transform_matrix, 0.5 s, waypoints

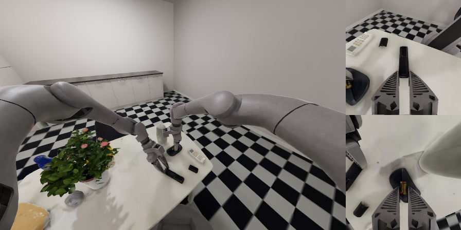R 567 4 33, 0 0 -100, 99 17 0, 27. L 398 76 20, -26 -47 -84, -88 48 0, 34. Base. Camera 48 24 678, 84 0 -54, 0 -100 0
right matrix: -0.169 0.986 0.000 0.567 0.986 0.169 0.003 0.004 0.003 0.000 -1.000 0.033; gripper: 0.027
left matrix: -0.401 -0.880 -0.256 0.398 -0.742 0.476 -0.472 0.076 0.537 0.001 -0.844 0.020; gripper: 0.034
base: 0.000 0.000 0.000

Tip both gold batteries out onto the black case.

right matrix: -0.180 0.984 0.000 0.567 0.984 0.180 -0.007 0.002 -0.007 -0.001 -1.000 0.050; gripper: 0.046
left matrix: -0.402 -0.879 -0.257 0.398 -0.742 0.477 -0.472 0.076 0.537 0.001 -0.843 0.020; gripper: 0.024
